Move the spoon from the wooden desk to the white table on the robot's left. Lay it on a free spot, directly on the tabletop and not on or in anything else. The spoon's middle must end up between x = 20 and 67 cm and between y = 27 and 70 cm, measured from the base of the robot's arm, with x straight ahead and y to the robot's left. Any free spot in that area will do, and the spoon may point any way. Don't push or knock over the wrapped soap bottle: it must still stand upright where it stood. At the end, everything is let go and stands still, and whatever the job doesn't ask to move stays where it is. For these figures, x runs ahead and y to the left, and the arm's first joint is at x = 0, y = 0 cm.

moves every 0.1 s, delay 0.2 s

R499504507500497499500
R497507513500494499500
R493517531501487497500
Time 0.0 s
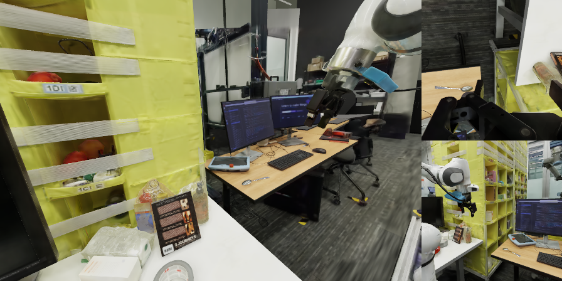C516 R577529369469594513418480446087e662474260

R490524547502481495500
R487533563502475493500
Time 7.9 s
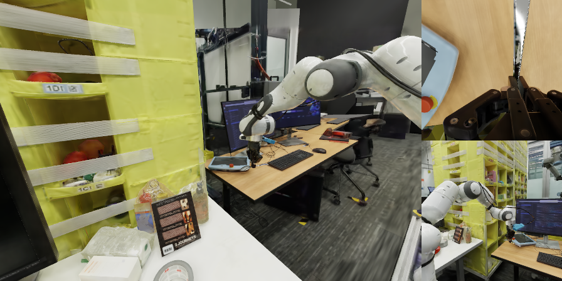C516 R557607467497600501537502407008e591490365

R504489495
R502494496
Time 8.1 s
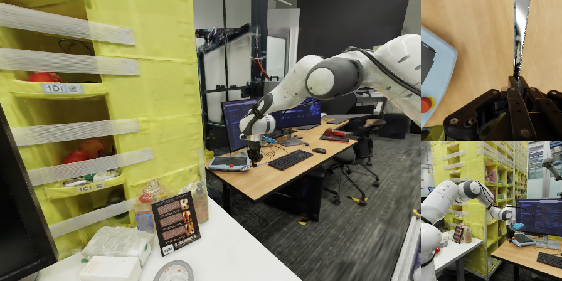C516 R558605467499600500537501407008e591489364

R501499498
R501502500
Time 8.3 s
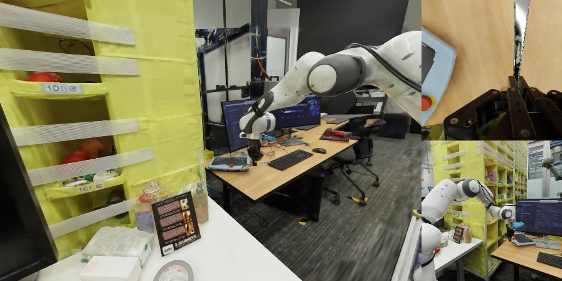C516 R558603466500600500536500407008e591487363

R500503501
R500502502
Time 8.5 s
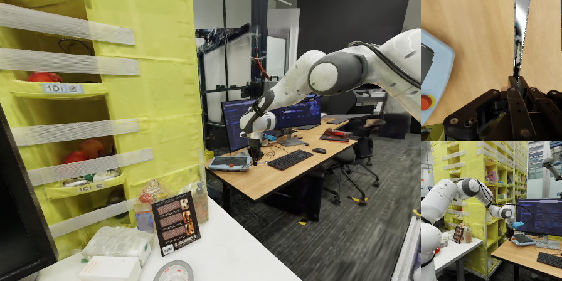C516 R559602465500600500536500407008e591486362

R499502503
R499501503
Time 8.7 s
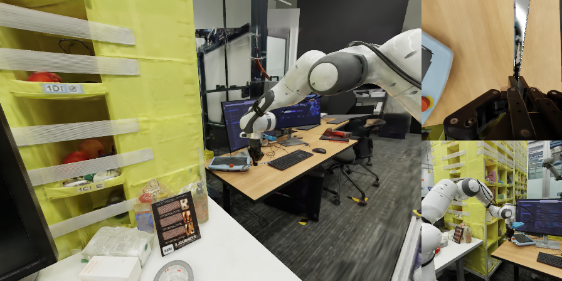C516 R559603465500600500535500406008e591486362

R499501503
R499501503
R499501503
R499501503
R498500495
R498499487500501500492
R496497466500504500492
R494494447501506500492
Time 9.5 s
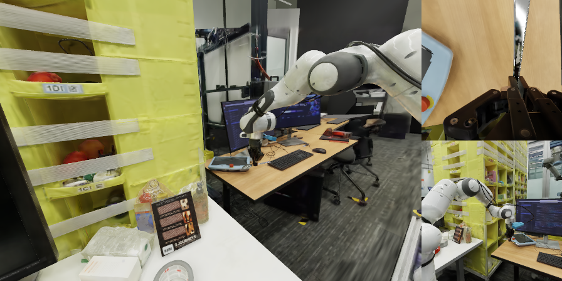C516 R559603465500600500535499406008e591486362

R491489426501507500492
R489485411501508501492
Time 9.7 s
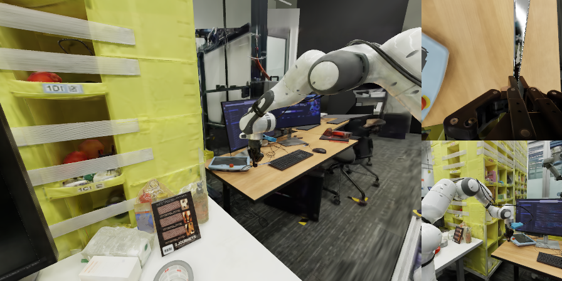C516 R558604462500600499533499406008e590485361

R487483403501509501492
R487482400500509501492
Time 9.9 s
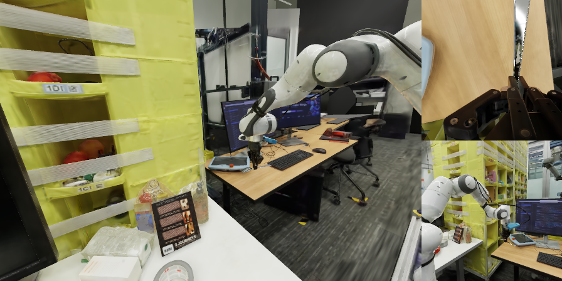C516 R555603453501600500530499405008e590480356

R487483400500509501492
R486484402501509502492
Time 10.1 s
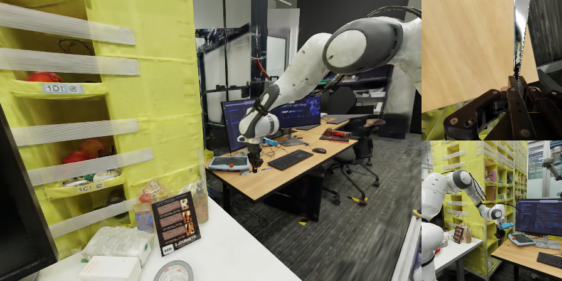C516 R551602440501600500526499403008e590474349

R485486405501510502492
R483487407501510502492
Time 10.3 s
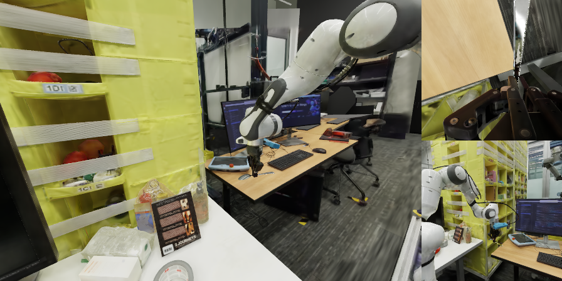C516 R548600426502600499521499402008e592468341

R481488408501510502492
R478489410501509502492
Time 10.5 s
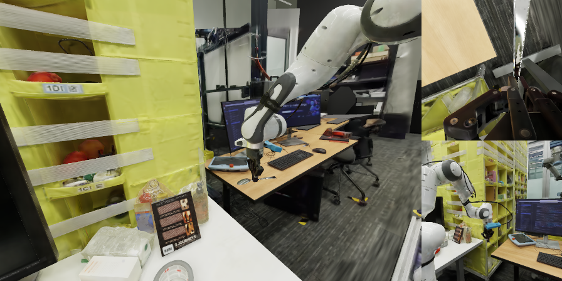C516 R544599413502600499517499401008e594464335

R476490412501509502492
R474492414501510502492
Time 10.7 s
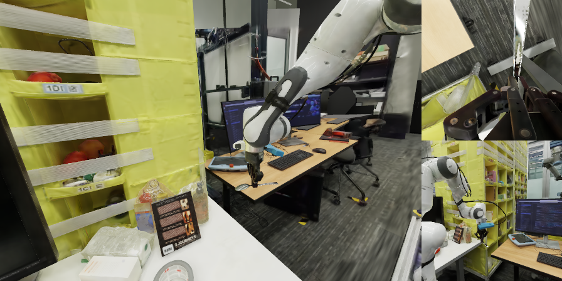C516 R540598399502600499512499401008e597461329

R472494417501510502492
R471496418501510502492
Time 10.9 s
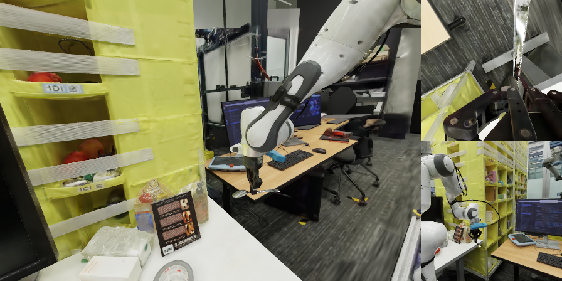C516 R537598389502600499508499400008e599459326

R470499423501509502492
R469502427501509502492
